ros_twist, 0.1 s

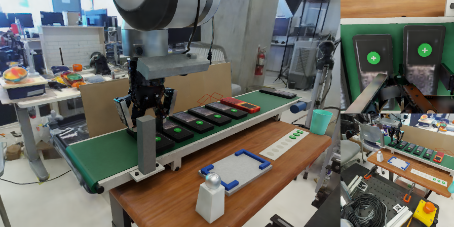R 637 196 70, -1 -1 -100, -4 100 -1, 53. Camera 251 422 295, 75 -55 -37, -59 -81 2

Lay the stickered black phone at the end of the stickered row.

twist: {linear: {x: 0.005, y: 0.001, z: 0.002}, angular: {x: 0.00, y: 0.00, z: 0.00}}
gripper: {position: 0.035}
